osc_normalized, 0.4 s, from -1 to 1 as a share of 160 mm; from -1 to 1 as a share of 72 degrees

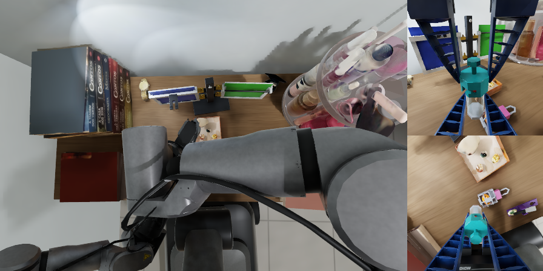R 288 57 137, 0 -1 -100, -50 -87 0, 35. L 285 58 91, 86 -49 -10, -49 -87 0, 26. Camera 319 -39 700, 7 4 -100, -5 -100 -5

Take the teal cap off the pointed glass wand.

[0.000, -0.001, -0.026, 0.001, -0.002, 0.100, 1.00, -0.002, 0.000, -0.001, 0.000, 0.000, 0.000, 1.00]
